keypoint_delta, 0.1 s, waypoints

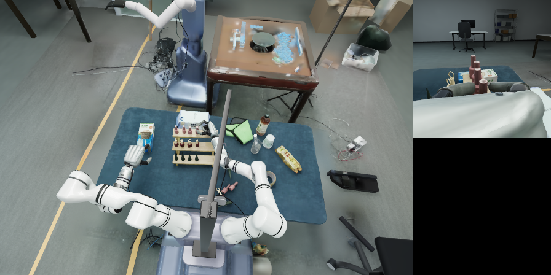R -36 1107 771, -97 13 22, 22 0 97, 20, tips -2 102 118, -12 124 141, -19 82 91, -37 86 78, -52 84 64. L -281 1024 539, 44 79 42, -14 -40 91, 27, tips -30 93 118, -27 116 153, -7 83 92, 3 93 75, 22 92 73. Camera 1327, 2 84 54, 100 -2 0

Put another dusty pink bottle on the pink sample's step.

R510496501498502495501502508t500500500i500500500 L501500501499499504500503495t500500500i500500500
